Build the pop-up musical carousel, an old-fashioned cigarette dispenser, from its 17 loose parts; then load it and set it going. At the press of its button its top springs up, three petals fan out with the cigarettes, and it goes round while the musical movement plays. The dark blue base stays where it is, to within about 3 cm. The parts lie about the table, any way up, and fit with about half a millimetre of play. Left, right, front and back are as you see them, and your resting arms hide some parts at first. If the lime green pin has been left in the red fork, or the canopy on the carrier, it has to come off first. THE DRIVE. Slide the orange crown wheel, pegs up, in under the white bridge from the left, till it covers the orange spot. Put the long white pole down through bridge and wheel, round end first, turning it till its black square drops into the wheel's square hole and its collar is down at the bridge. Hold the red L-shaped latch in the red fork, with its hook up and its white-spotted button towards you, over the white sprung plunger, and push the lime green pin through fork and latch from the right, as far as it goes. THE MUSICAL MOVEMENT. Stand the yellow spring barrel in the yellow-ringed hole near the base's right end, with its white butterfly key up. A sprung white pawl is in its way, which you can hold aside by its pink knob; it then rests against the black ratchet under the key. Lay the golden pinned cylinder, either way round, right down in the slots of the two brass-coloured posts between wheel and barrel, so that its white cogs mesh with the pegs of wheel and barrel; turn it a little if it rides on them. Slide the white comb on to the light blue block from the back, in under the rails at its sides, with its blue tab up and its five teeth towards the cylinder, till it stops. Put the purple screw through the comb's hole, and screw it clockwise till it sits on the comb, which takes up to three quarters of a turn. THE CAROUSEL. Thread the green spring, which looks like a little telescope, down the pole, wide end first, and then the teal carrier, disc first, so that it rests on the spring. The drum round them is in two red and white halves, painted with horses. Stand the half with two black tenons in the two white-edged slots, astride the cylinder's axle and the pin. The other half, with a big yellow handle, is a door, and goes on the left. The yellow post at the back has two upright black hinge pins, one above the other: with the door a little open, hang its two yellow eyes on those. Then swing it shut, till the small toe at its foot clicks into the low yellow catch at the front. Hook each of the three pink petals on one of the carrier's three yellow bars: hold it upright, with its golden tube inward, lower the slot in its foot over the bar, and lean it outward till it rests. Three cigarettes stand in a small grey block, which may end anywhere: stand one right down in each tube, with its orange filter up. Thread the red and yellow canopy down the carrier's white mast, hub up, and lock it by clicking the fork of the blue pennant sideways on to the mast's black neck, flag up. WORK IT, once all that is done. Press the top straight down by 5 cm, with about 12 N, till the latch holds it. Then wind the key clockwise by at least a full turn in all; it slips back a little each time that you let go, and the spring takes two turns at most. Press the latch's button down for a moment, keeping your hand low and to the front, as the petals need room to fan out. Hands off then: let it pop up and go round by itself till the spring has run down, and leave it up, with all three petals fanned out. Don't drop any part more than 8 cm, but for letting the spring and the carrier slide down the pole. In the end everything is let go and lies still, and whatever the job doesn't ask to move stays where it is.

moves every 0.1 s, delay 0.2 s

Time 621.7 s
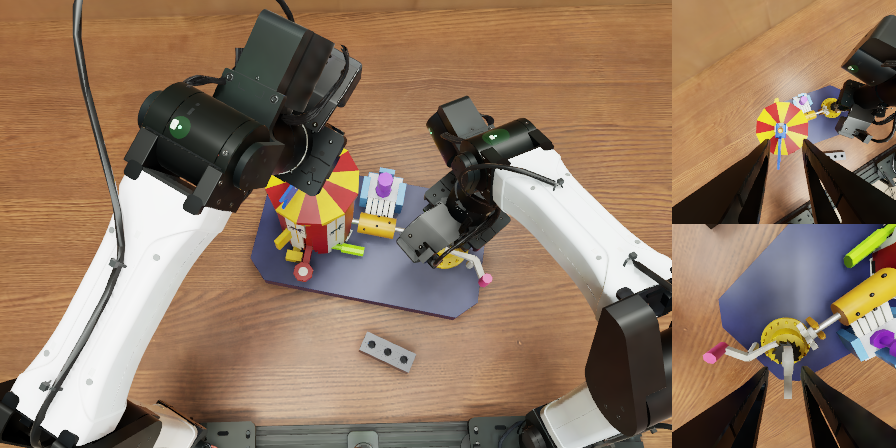C571 R546696315498600502433497575034 L497637320523585547581509443034

R500507502499502500466 L484526474510503522490
R500507502499502500489 L482527480510502519495
R501507501498502499493 L483530483509501518490
R501507501498502499493 L484533484509501517490
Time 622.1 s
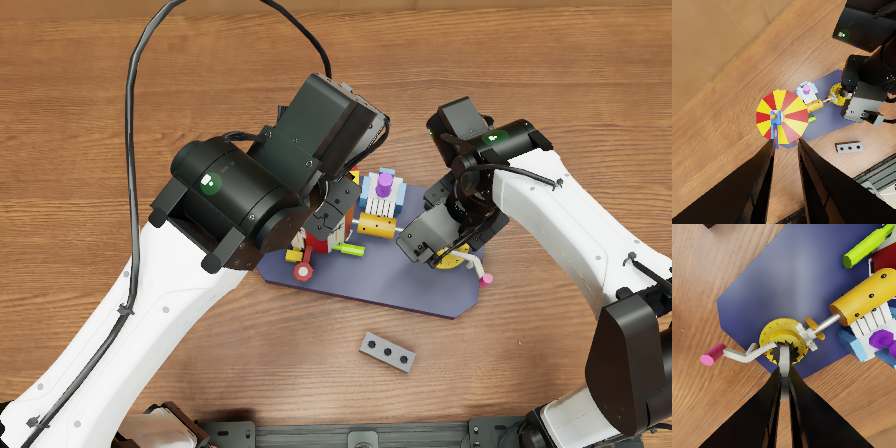C571 R546696316498600503433496575008 L497645311511585551573527438025

R501506501498502499493 L485536484509501516495
R501506501 L485538485508501515492
R501506501 L485538487508500513492
R501506501 L486538489508500512500
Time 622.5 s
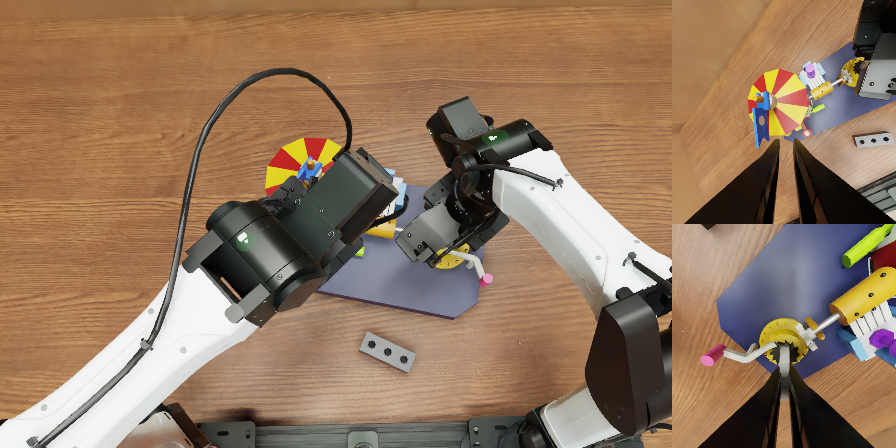C571 R546696316498600503434496575008 L495658304502583555565541436010

R501507500 L487539491507499510494
R500507500 L487539492507499509494
R501508500 L487540493506499508500
R501508500498506499492 L487540493506499508500
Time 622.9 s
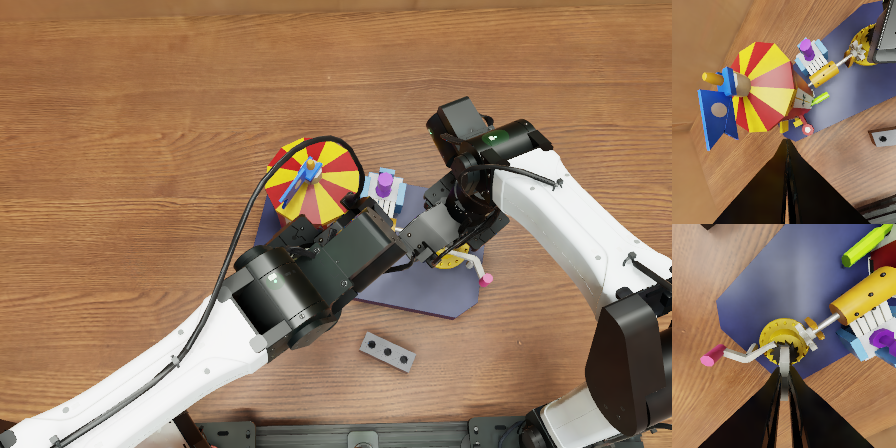C571 R546696316498600503434496575008 L495672301496581559560549437000

R501508500498511499492 L488540494506499507500
R501508500498514499492 L488538495505499507500
R501508500498512499492 L488529496504498507500
R501508500498511499492 L487526500503498506500
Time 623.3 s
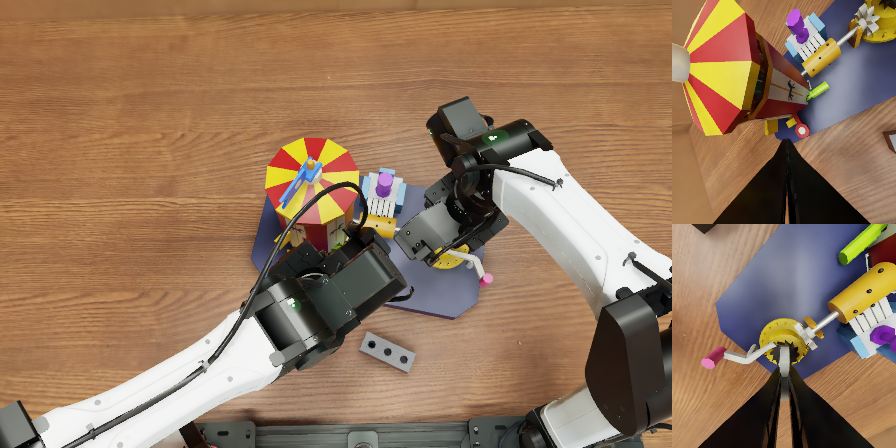C571 R546696316498600503440496580008 L494685299494579561557553438000

R501508500498510499492 L488524504504498505500
R501508500498509499492 L487524505503499505500
R501508500498508499492 L486522504502499507500
R501508500498507499492 L485519504501499507500
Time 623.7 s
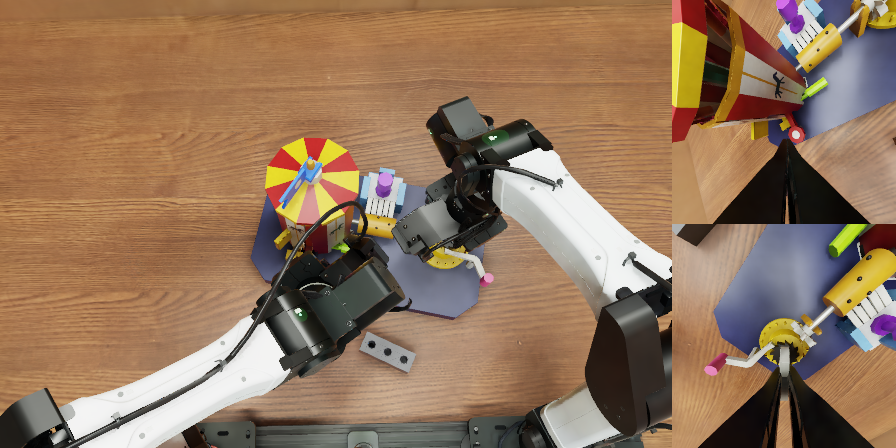C571 R546696316498600503448496585008 L495692300494577563558554439000

R501508500498506499492 L485516503501499506500
R501508500498505499492 L485515503502499506500
R501507500498505499492 L485515502501499506500
R501507500498505499492 L485516502501499506500
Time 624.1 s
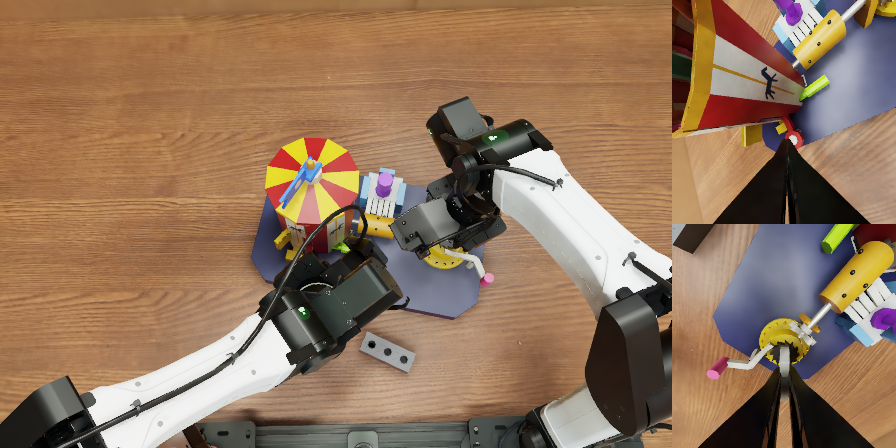C571 R546696316498600503452496588008 L494695301494577563557555439000

R501508500498505499492 L485515502501499506500
R501508500498511499492 L485512501501499506500
R501508500498517499492 L486509500501499506500
R501508500498523500492 L486507500501499505500
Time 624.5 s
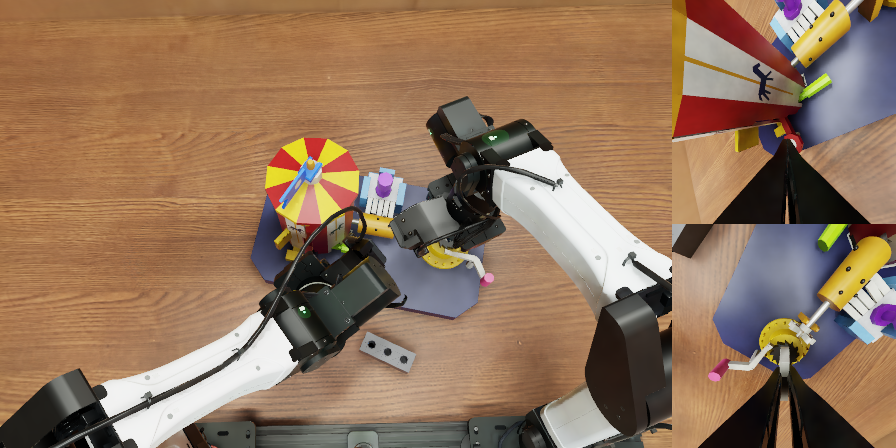C571 R546696316498600503457496590008 L494698302493577563556555439000

R501508500498526500492 L487506500501499505500
R501508500498527500492 L487506500501498505500
R501508500498528500492 L487506499501498504500
R501508500498529500492 L489505500501499504500
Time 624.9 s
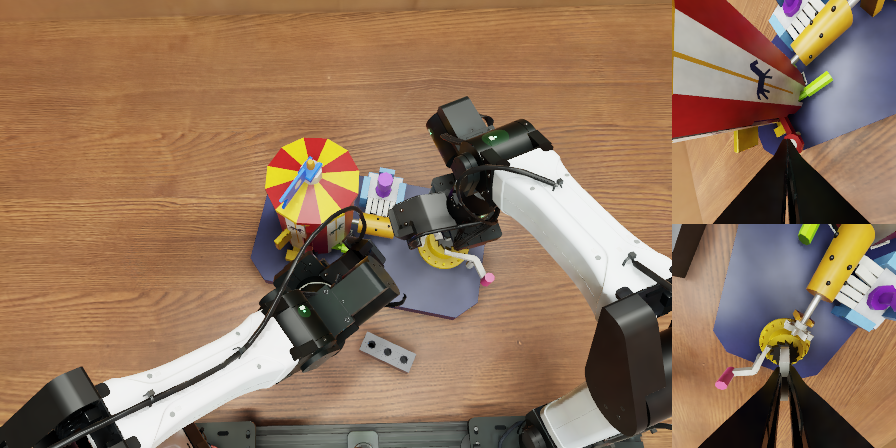C571 R545696315499600504476496597008 L493699302492577563556556439000

R501508500498529500492 L493502500502499503500
R501508499498529500492 L497499501
R501508499498529500492
R501508499498529500492
